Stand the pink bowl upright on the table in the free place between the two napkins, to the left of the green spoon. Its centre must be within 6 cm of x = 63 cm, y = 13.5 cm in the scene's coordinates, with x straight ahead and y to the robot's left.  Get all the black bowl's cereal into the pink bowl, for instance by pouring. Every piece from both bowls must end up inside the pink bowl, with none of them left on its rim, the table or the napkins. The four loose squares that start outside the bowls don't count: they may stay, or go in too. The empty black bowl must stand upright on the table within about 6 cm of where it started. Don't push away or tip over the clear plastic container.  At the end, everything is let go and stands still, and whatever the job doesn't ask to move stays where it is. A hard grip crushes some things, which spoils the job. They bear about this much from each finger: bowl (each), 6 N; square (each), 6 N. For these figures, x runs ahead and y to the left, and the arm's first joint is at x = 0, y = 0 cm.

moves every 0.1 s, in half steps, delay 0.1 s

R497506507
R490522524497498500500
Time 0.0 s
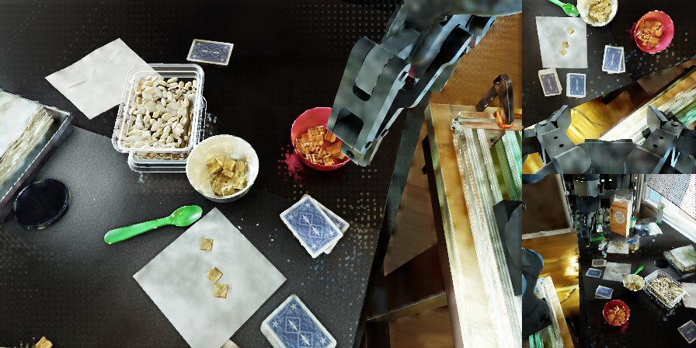C563 R526556289502600498571500571085

R480548551492496499500
R471580584487492499500
R468614618481490501500
R475646648475488503500
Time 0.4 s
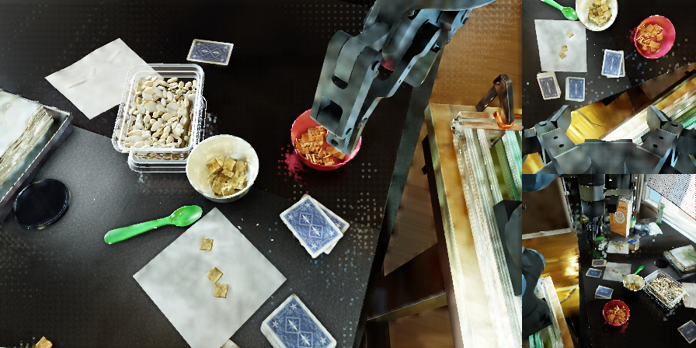C563 R523562296502600495569503572085

R486670671473486507500
R507688686471484511500
R514650644476488512500
R531656645477488516500
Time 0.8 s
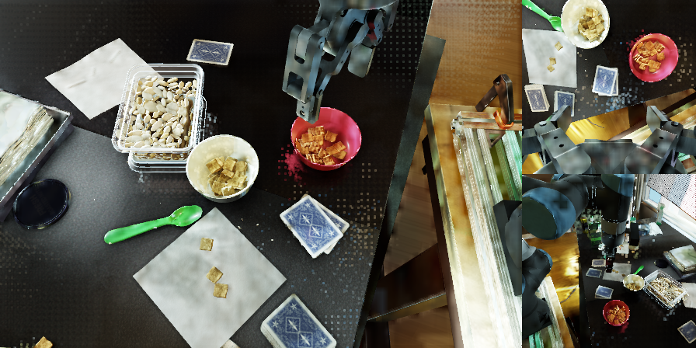C563 R521579314500599485565511575085

R549660639478488521500
R566668642478488525500
R580672634480490527500
R587662620484490529500
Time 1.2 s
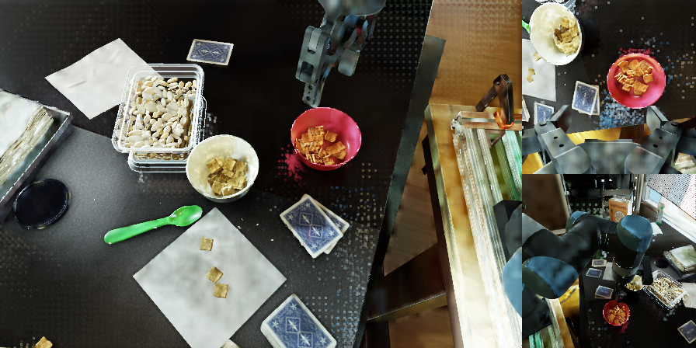C563 R525597332493597476560523577085

R586644598485492528500
R578618572490494524500
R561586548492496520500
R540556526495498513500
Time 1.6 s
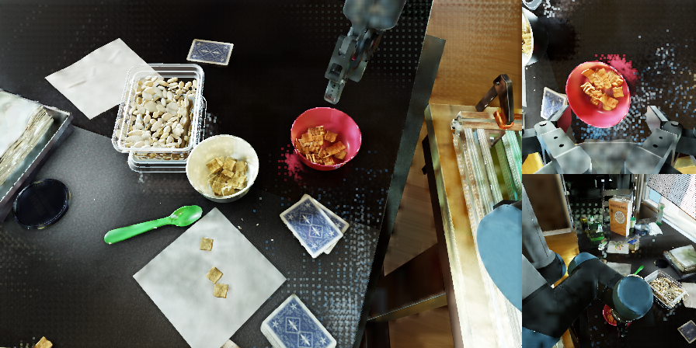C563 R535614345483594471554534577085

R525534512496500508500
R514520502
R508512497
R504508495
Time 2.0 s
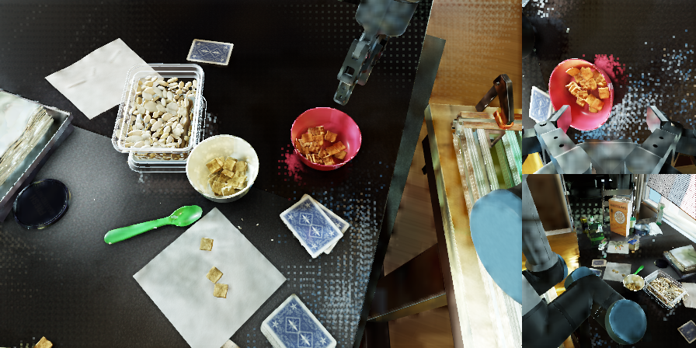C563 R538619348479593469552537577085

R503506493
R503506493
R501504494
hold
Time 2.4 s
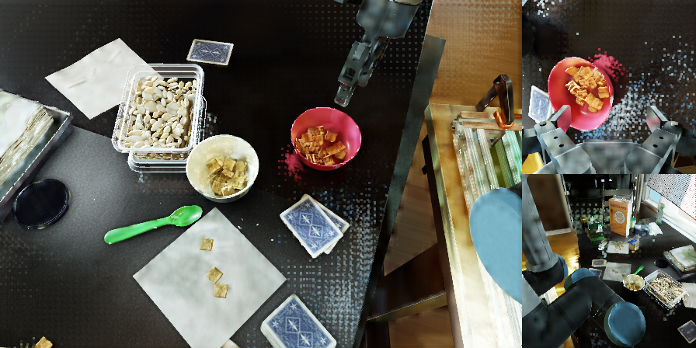C563 R539620348479593469552538577085

hold
hold
hold
R498508501502500499460
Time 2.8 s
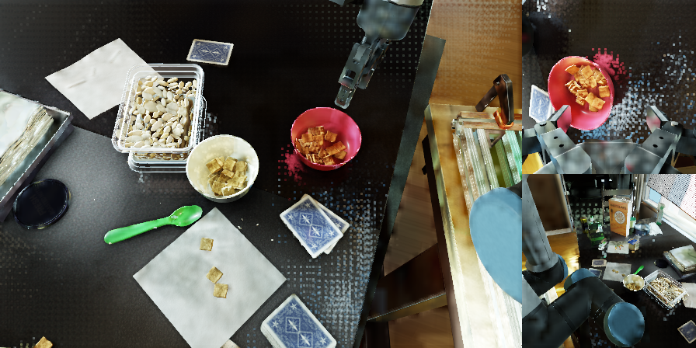C563 R539620347479592468552538576085

R497516500502500499460
R496522498502500499460
R495526496
R495526496500498500460
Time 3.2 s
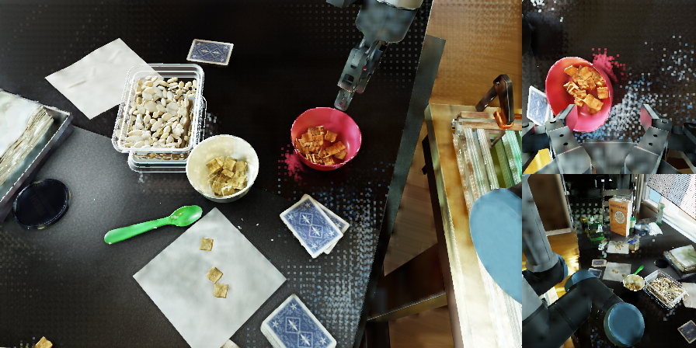C563 R538622347479593469552538577064

R497524495500498500465
R497522495500498500477
R495520493500500500477
R495518493500500500489
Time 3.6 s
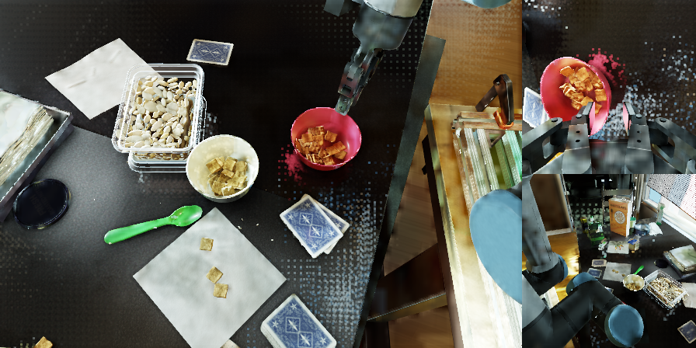C563 R538625347479593469552537577023

R495516493
R495516493
R495514493
R495512493
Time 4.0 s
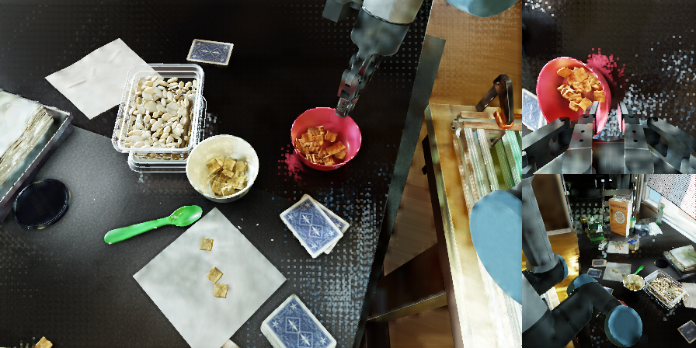C563 R538627346479593469552537577022

R495512493
R497510495
R497510495
R495508496
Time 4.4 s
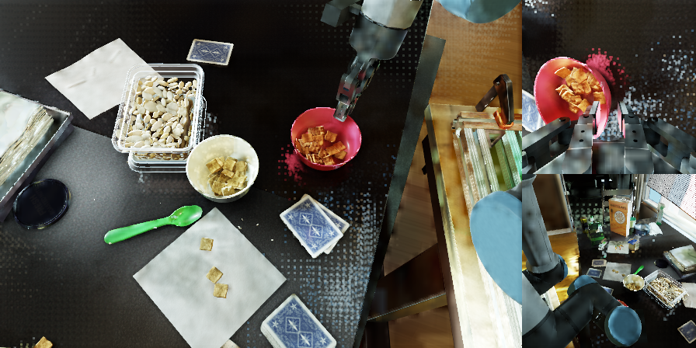C563 R537628346479593469552537577022

R495508496
R495508496
R497508495
R497508495
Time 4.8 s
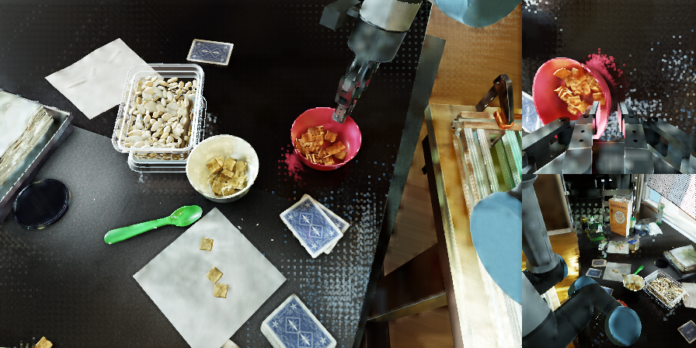C563 R537629346479593469552537577022

R497508495
R497508495
R498506497
R498506497500500500485
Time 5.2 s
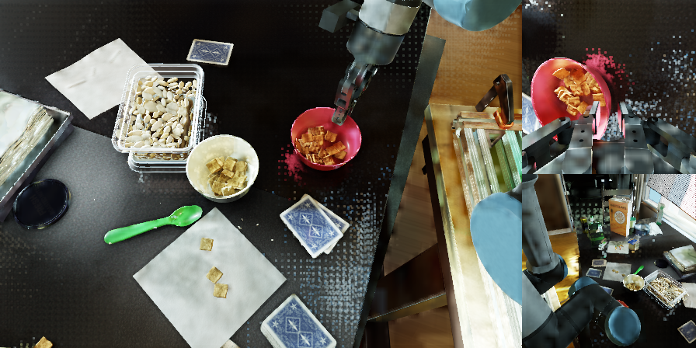C563 R537630345479593469552537577022

R498504497500500500485
R498504497500500500485
hold
hold
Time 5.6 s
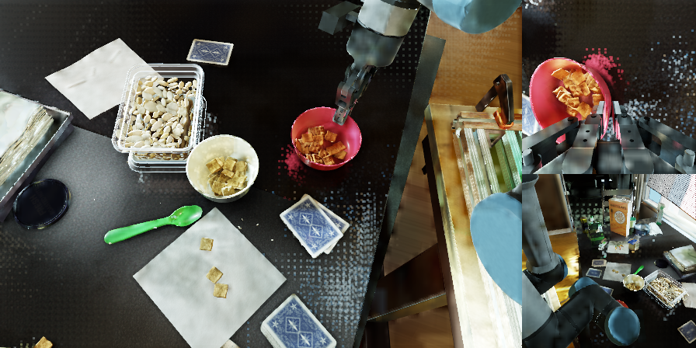C563 R537631345479593469552537577007

hold
hold
R496456498
R495412496
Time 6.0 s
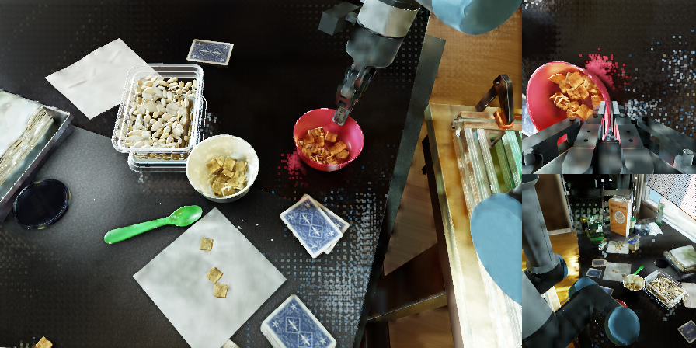C563 R537631345479593469552538577007

R485374489
R475348481
R455344463
R440344449
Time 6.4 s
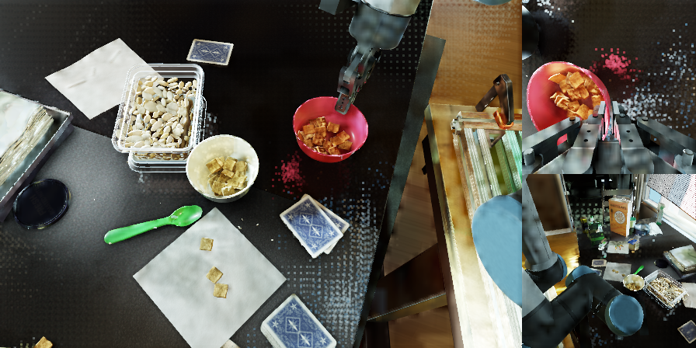C563 R535619343479593468552538576007

R426348437
R419352430
R435386446
R455420463
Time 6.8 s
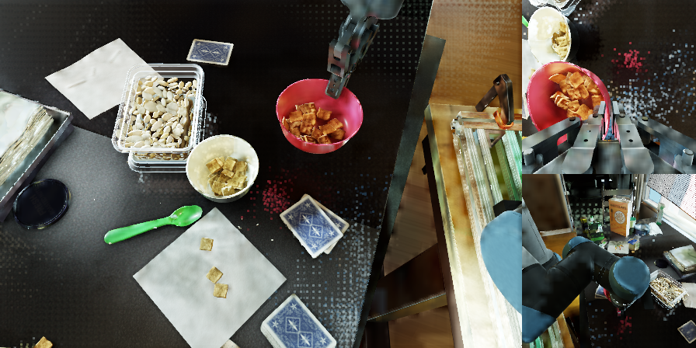C563 R526599335479593468552538576007

R473450480
R487472492
R494484499
R497490502
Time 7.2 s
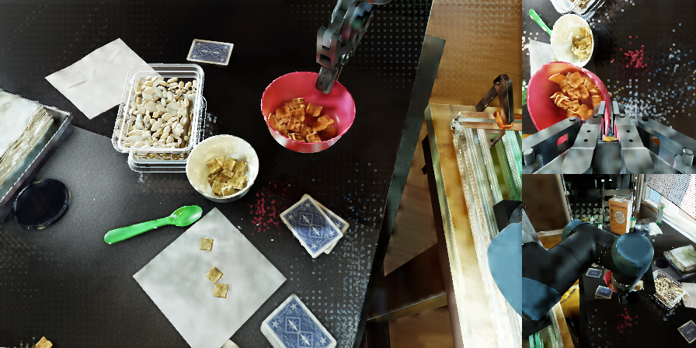C563 R523594332479593468552538576007

R500496503
hold
R502502503
R502504503
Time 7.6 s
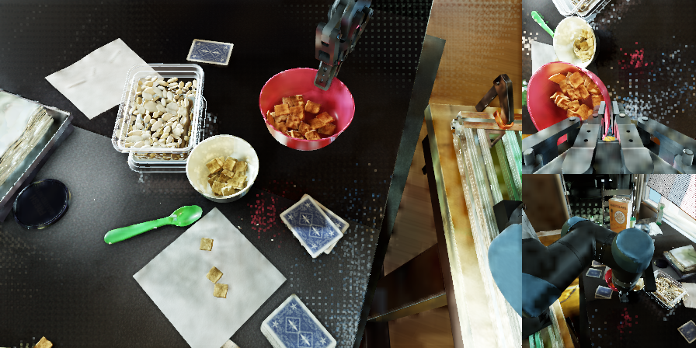C563 R523593332479593469552537577007

R501504502
R501504502
R501504502
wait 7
R490500497500496500500
R463502492500488500500
R418508482500474500500
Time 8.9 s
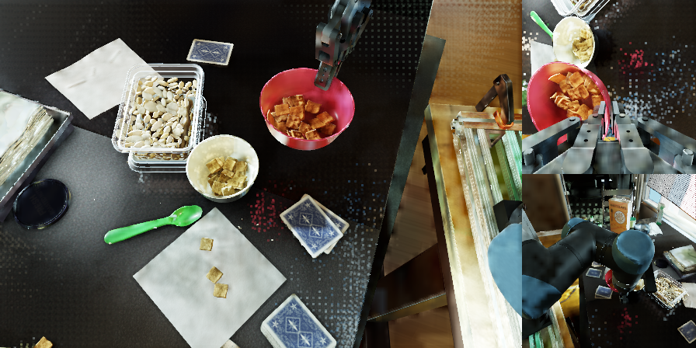C563 R522594332479593469552538577007

R363516465500460500500
R307532435501446502500
R260552395501434502500
R301546405501446502500
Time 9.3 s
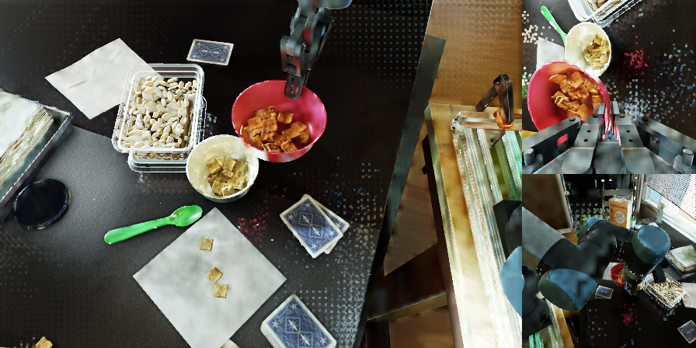C563 R509596329484593466540538583007

R281566366501440502500
R338550392501456502500
R318572347501448502500
R307594299500442500500
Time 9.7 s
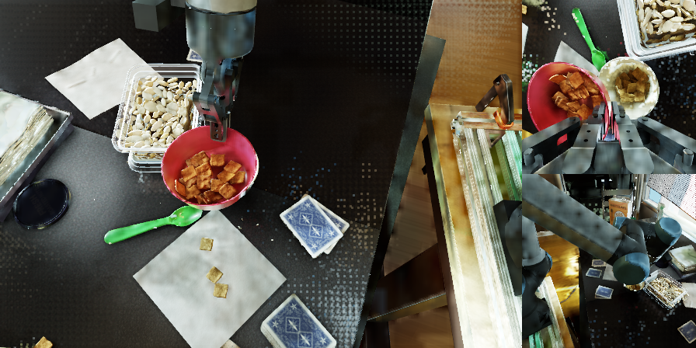C563 R485603316493593463520538591007

R343580329500454500500
R344596292500450500500
R389572343501464502500
R394582322501462502500
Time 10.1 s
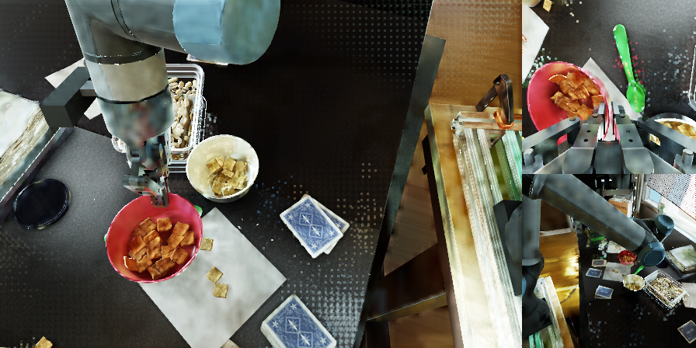C563 R465613295501593462500538593007

R409582322500464503500
R425572342500468503500
R446552382498478501500
R466530424500486500500
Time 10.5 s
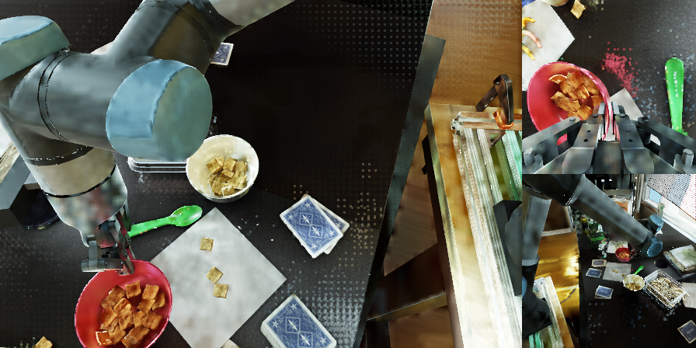C563 R454624273506593463485538592007

R480514458500492500500
R488506476
R492500489
R494498492
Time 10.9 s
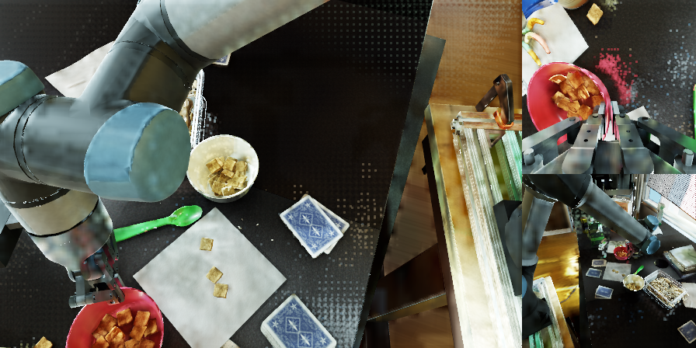C563 R452626268508593463483538591007

R495498496
R496498498
hold
hold
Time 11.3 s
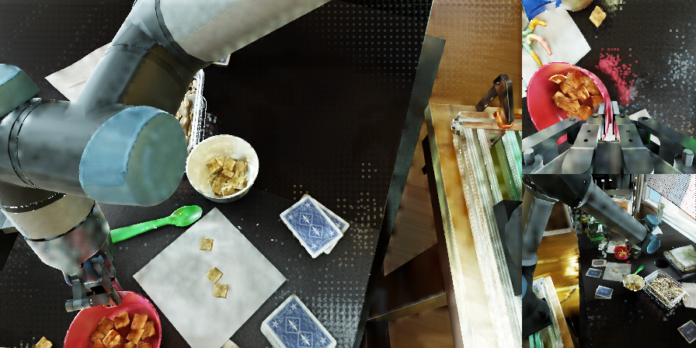C563 R451626268508593463482538591007

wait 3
R501504502
R501508502
R501512502
R501514502
R503516500
R503516500
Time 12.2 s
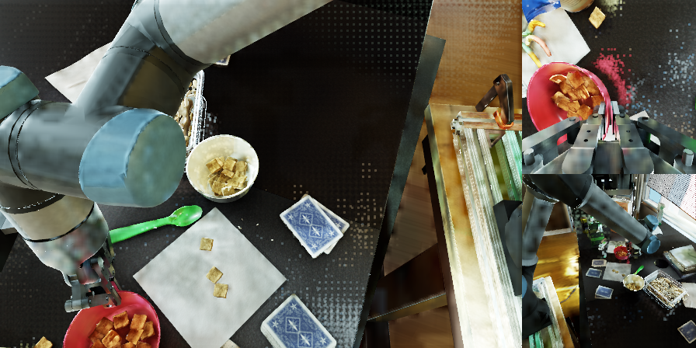C563 R451627268508593463482537591007

R503514500
R503514500
R503512500
R504512499
